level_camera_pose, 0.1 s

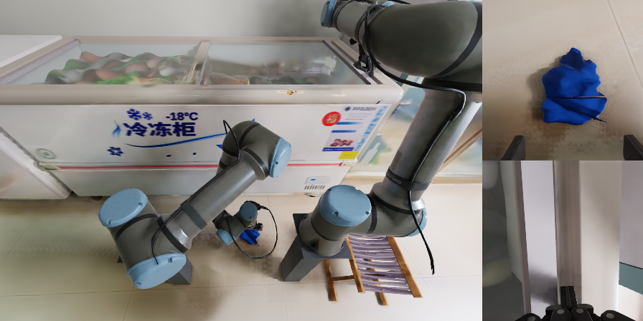R 595 354 877, 50 86 2, 86 -50 2, 0. L 56 1019 450, 7 97 23, 96 0 -28, 88. Camera 1220, 1 73 68, 100 -1 0
R649588469550586502586450502000 L514755362507597523596500472088

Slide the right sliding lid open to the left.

R648589469550587501587450502000 L514755363507597523596500471088
